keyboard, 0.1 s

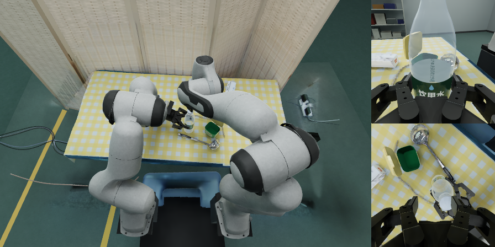R 80 879 593, -2 100 0, -84 -2 -54, 55. L 48 1047 593, 93 27 -26, -27 0 -96, 57. Camera 1145, 2 87 49, 100 -3 0

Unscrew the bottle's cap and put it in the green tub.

R> a3 f1 L> x40
